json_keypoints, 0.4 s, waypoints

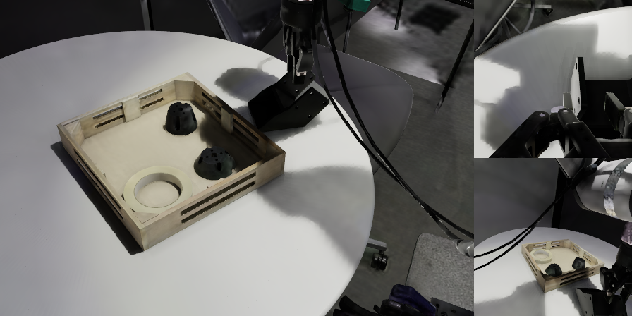R 496 -420 72, -1 2 -100, -58 81 2, 36. Camera 250 410 650, 30 -67 -68, -91 -41 0
{"arm": {"points": [497.3, -422.2, 191.5, 512.5, -443.0, 71.1, 480.0, -397.6, 72.1]}}

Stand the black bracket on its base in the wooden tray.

{"arm": {"points": [503.2, -426.2, 184.3, 519.2, -448.2, 64.2, 486.7, -402.7, 64.5]}}
